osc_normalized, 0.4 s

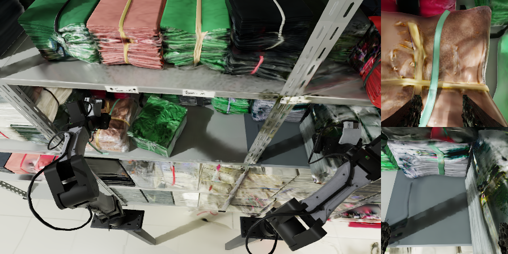R 265 -477 307, 83 -1 -56, -2 -100 -1, 94. L 402 423 176, 75 -6 -66, -6 -100 3, 38. Camera -147 1 954, 55 3 -83, 6 -100 1

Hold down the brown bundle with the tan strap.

[0.000, 0.000, 0.000, 0.000, 0.000, 0.000, -1.00, 0.079, 0.021, -0.030, -0.001, 0.002, 0.001, 0.20]
